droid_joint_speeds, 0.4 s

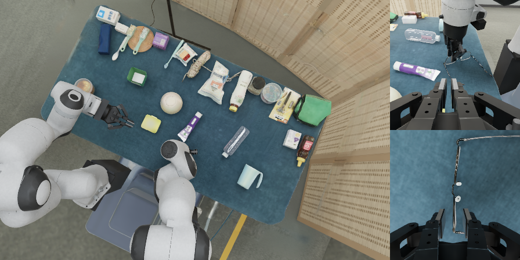R joints 11 4 12 -158 -35 159 159, 348 -103 51, 8 -17 -98, -52 83 -19, 24. L joints 27 -11 -3 -158 -59 103 103, 334 185 207, 7 -88 -47, -100 -8 0, 8. Camera 341 -152 1405, 9 5 -99, 49 -87 0

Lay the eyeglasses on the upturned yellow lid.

[0.00, -0.01, 0.00, -0.01, 0.01, 0.00, -0.01, 0.72, 0.00, 0.00, 0.00, 0.00, 0.00, 0.00, 0.00, 1.00]
